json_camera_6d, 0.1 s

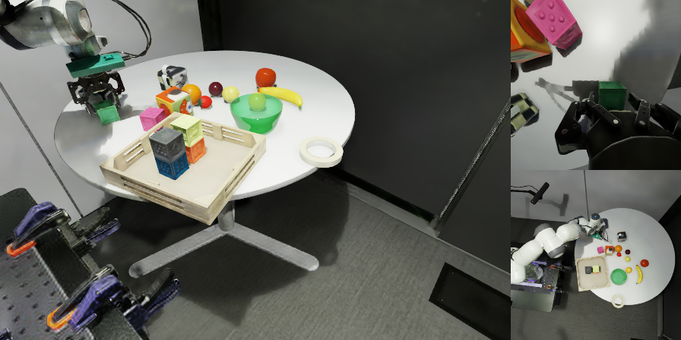R -468 -190 908, 1 76 65, -80 39 -45, 82. Camera 483, -1 -76 -65
{"arm": {"position": [-0.468, -0.190, 0.908], "rotation": [0.595, 0.518, -0.614, -0.804, 0.393, -0.447], "gripper": 0.082}}

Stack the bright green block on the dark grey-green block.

{"arm": {"position": [-0.468, -0.190, 0.909], "rotation": [0.596, 0.520, -0.612, -0.803, 0.401, -0.441], "gripper": 0.083}}
